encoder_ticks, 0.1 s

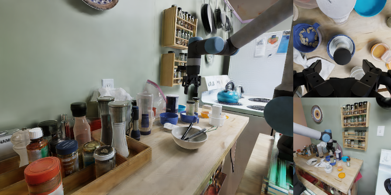R joints -202 -89 116 -118 -90 -12, 474 -48 176, 0 0 -100, -17 -98 0, 85. Camera 98 730 304, 67 -71 -19, -72 -69 1
-253,1041,3370,709,1026,1909,85

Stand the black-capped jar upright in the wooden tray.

-253,1042,3372,707,1027,1909,85
